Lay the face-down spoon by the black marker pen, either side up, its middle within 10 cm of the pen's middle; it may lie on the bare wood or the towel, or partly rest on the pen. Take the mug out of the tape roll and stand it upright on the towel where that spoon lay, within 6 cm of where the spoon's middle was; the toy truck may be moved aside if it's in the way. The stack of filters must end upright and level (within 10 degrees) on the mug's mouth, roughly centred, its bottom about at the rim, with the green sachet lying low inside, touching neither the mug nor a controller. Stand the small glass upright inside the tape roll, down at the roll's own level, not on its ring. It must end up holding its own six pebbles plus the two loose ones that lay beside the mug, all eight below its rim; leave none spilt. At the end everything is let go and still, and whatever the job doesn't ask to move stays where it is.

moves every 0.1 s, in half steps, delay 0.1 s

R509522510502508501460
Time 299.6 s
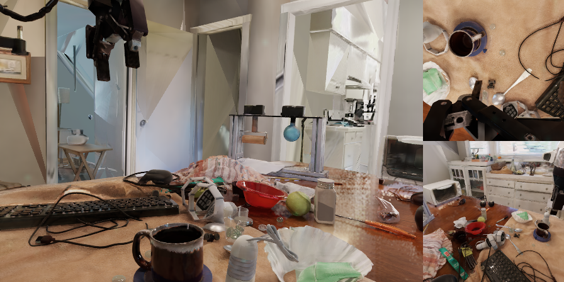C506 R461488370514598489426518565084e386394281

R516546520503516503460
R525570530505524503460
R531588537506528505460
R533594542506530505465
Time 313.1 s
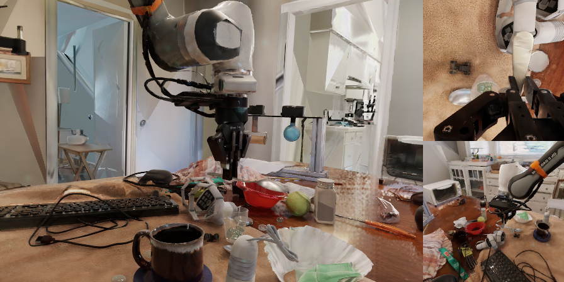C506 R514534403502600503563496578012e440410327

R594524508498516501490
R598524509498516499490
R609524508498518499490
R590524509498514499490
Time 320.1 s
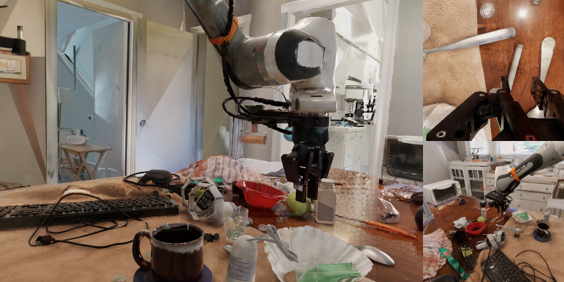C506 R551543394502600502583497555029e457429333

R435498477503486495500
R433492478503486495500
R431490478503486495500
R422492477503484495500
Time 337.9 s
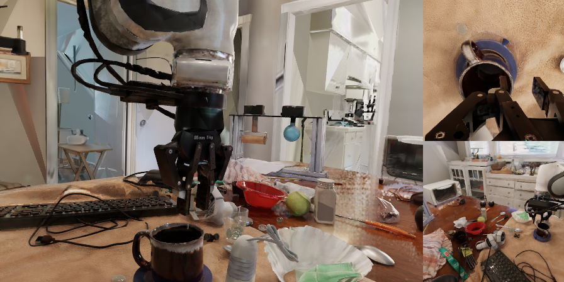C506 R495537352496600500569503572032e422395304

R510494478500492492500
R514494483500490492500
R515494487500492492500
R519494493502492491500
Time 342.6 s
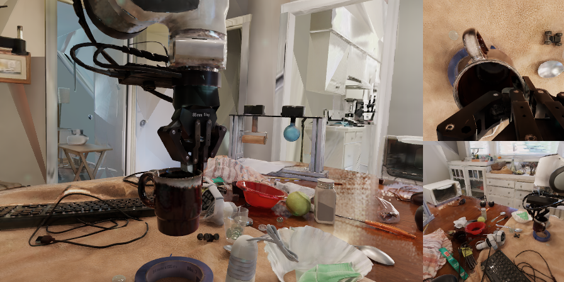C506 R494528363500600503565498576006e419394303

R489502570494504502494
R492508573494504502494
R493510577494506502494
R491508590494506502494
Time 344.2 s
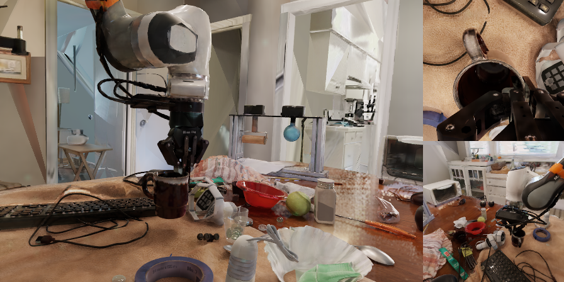C506 R487539401497600501565501576006e431404324

R509530510496504495494
R509522508498502494494
R509518508498502494494
R509516508498502494494
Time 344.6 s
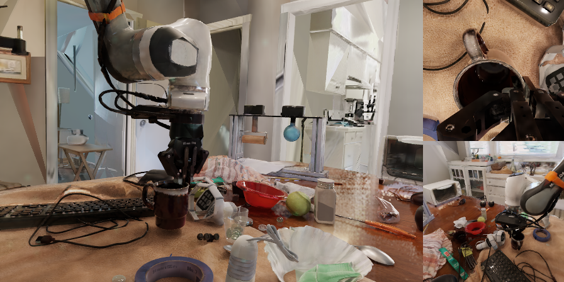C506 R487544401497600501565501576006e433406326

R508518506498502494494
R508518506498502494494
R508514506498502494494
R508508506498502494494
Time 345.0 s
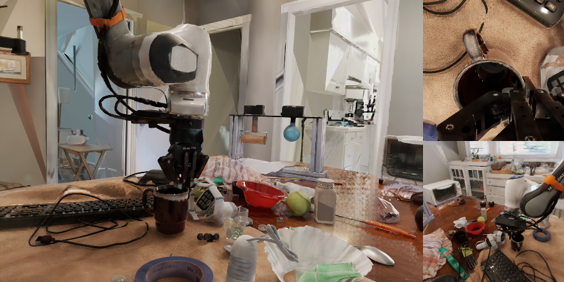C506 R487547402497600501565501576006e434407328

R510502505496502495494
R510498505496502495494
R509498504496502495494
R505498503496502495494
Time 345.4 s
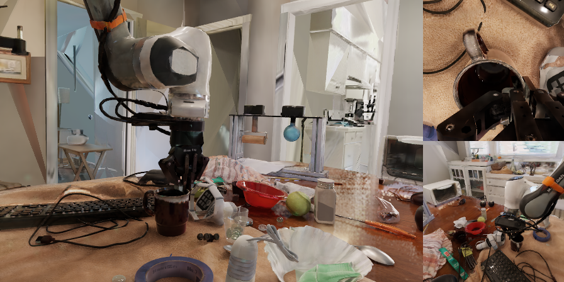C506 R488547402498600501565500576006e434408328

hold
hold
hold
hold
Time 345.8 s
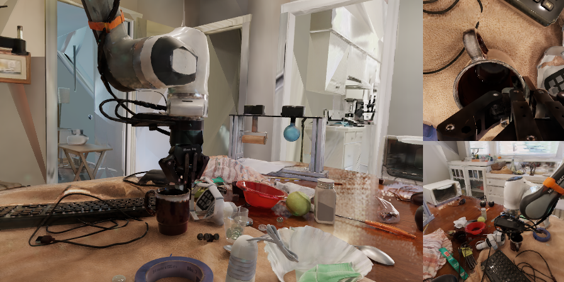C506 R488547403500600500566500575006e434408329

R503500497
hold
hold
hold
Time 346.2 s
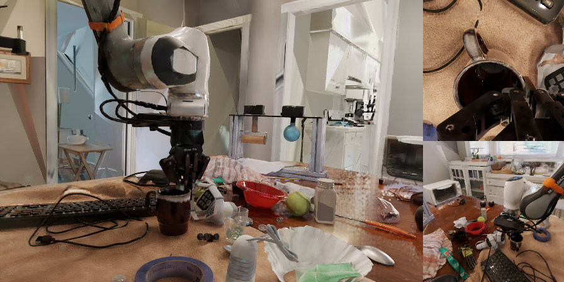C506 R489547402500600500566500575006e434408329

hold
R498500499500500500524
R498500499500500500524
R498500499500500500523
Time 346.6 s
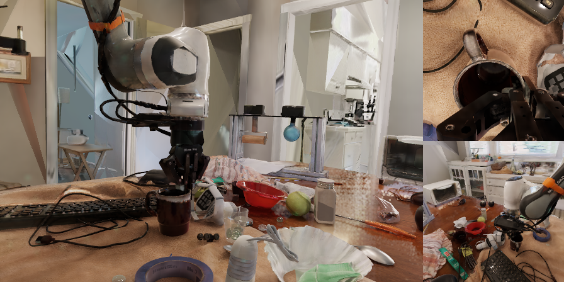C506 R489547402500600500566500575010e434408329

R497502497500500500515
R497502497500500500506
R497502497
R497502497
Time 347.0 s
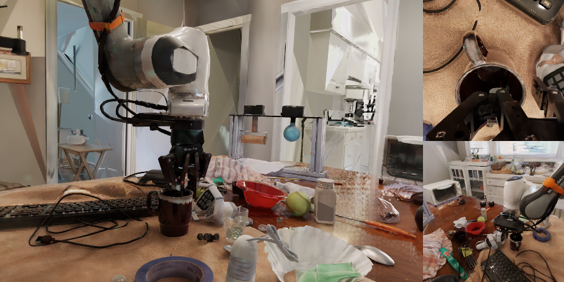C506 R489547403500600500566500575030e434408329

R497502497
R497502497
R497502497
R497502497
R497502497
R499474498
R500446500
R497404490
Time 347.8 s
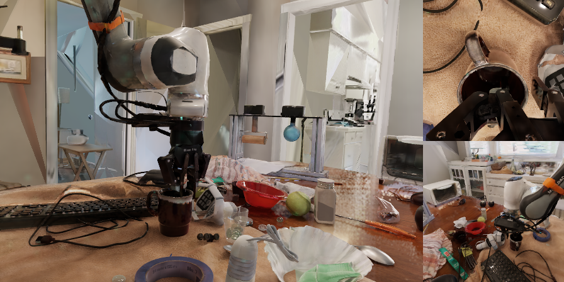C506 R489547402500600500566500575030e433407328

R493368481
R481392456501498502500
R469428430501494502500
R462472411501492502500
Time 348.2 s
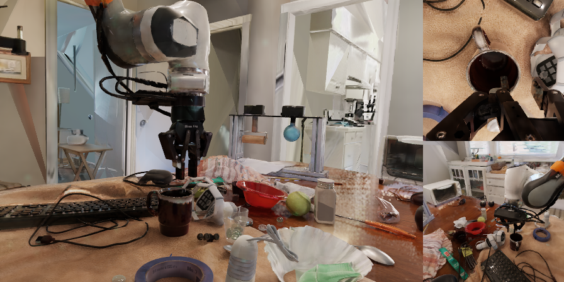C506 R489533401501600500566500575030e429402322

R459506400501490504500
R461522401502490501500
R466528406506490500500
R467528408506490500500
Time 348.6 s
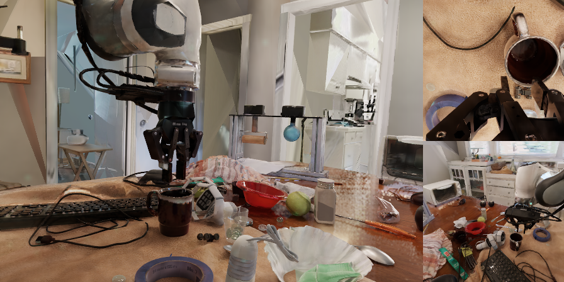C506 R483534387500600497564502577030e424398315

R468526409506490500500
R468524411506490498500
R469522413508490498500
R469522413508490498500
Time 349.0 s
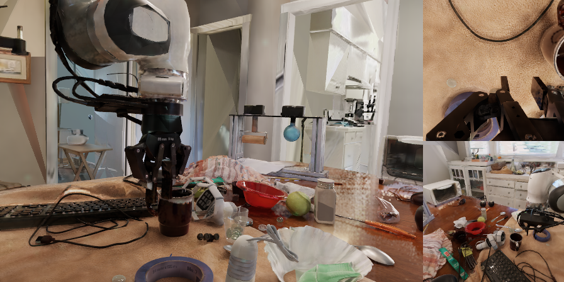C506 R478541374499600497562503579030e422396311

R470522411508490498500
R473522414508492498500
R477520421505492496500
R481516433505492496500
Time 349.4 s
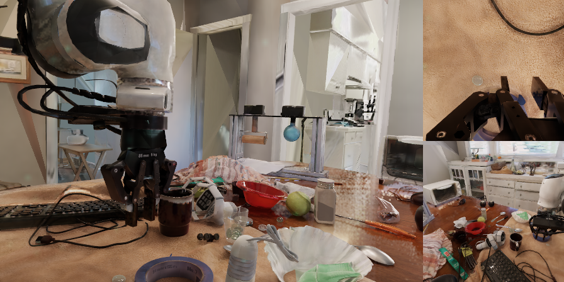C506 R473547360498600498559503581030e420395307

R486512446505492496500
R492504459505494496500
R499504467505494496500
R503502474505494496500
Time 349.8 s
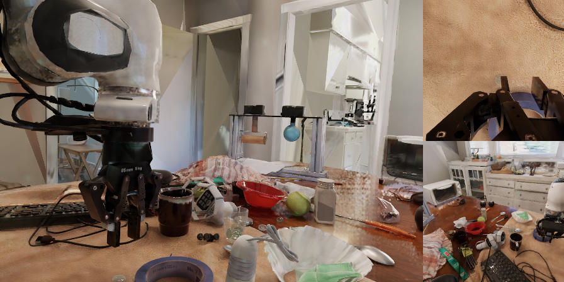C506 R470550353498600498558503581030e419395305

R504504478505494494500
R505504482505494494500
R506504484505494496500
R508506483505496496500
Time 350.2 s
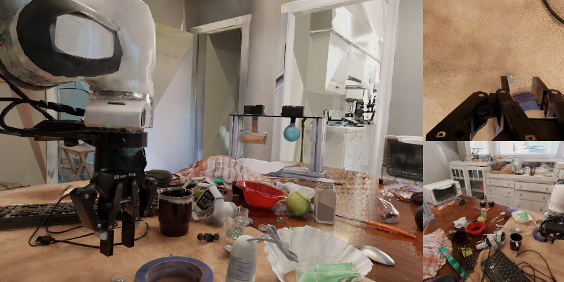C506 R468552350498600498557503582030e419395305

R508506485505496496500
R509504487505496496500
R510502493503496497500
R512500497503496497500
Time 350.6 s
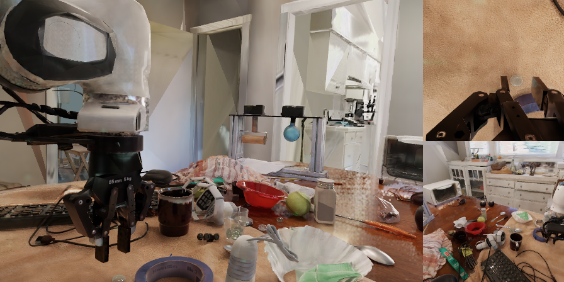C506 R467553348499600499557502582030e420395304

R514498498
R514498498503496497500
R514498498
R512498499
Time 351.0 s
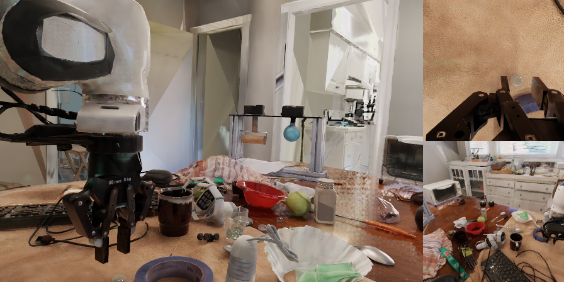C506 R468553348499600499556501583030e420395304

R508500498
hold
hold
hold
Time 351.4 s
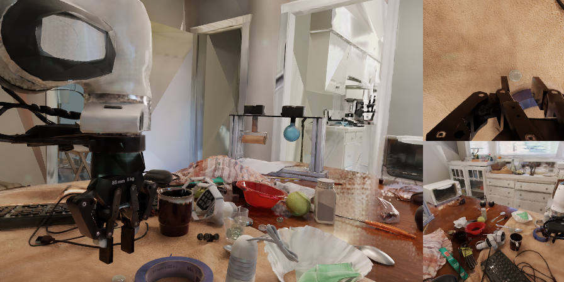C506 R469553348500600500555500583030e420395304

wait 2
R499516502
R499530502
R499540502
R499538502
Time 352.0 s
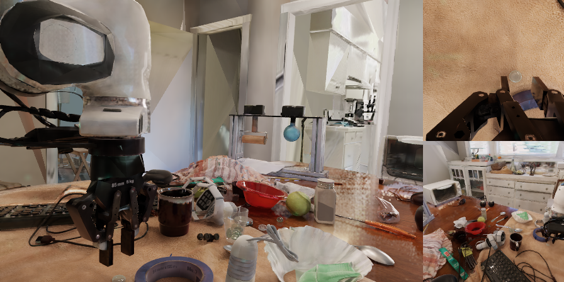C506 R469554348500600500555499584030e421395305

R499536502
R501530504
R504526507
R506518507
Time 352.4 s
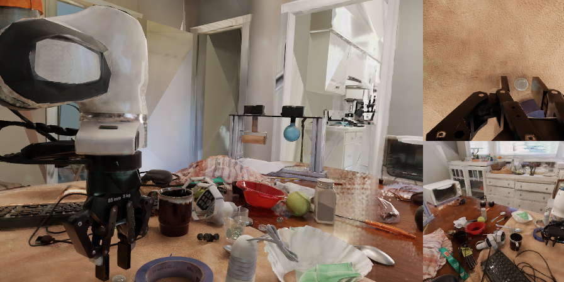C506 R468559347500600500555500584030e426397310

R509518508
R509518508
R509520508
R509516508
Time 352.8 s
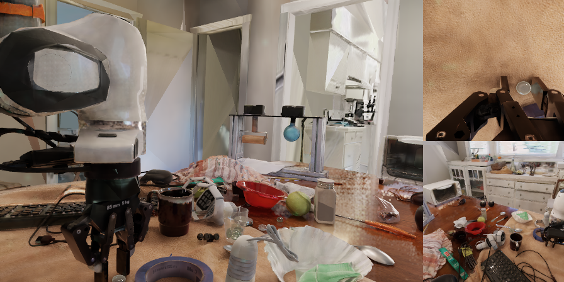C506 R468561347500600500555500584030e427398311

R509512508
R508512506
R506512507
R506512507
R506512507
R506512507498500501470
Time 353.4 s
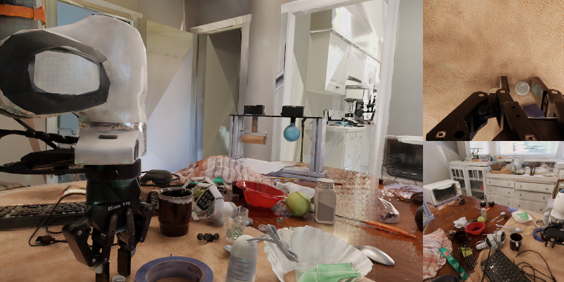C506 R469561347500600501555499584030e428398312

R504512505498500501470
R503512503498502501472
R501512504499502502482
R501512502499502502484
